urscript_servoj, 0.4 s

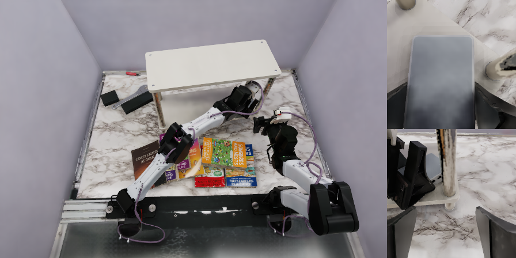R joints 3 64 15 42 0 0, 345 -282 145, 99 7 -12, 7 -100 0, 78. L joints -50 151 137 -16 -9 -4, 461 -214 86, 66 -56 -51, -66 -75 -3, 74. Camera -146 52 945, 49 -2 -87, -3 -100 0
servoj([0.0475, 1.1091, 0.2694, 0.7403, -0.0029, -0.0059]) # right
rq_move(26) # right
servoj([-0.8786, 2.6405, 2.3944, -0.2796, -0.1581, -0.0653]) # left
rq_move(38) # left

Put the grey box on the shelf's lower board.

rq_move(28) # right
servoj([-0.8677, 2.6497, 2.4005, -0.2705, -0.2105, -0.0549]) # left
rq_move(87) # left
